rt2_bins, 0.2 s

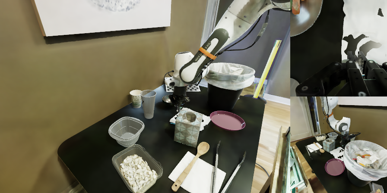R 588 -68 65, 0 0 -100, -100 -8 0, 10. Camera 208 603 552, 63 -63 -47, -72 -70 -3

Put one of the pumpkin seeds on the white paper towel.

0 131 124 117 128 128 128 255
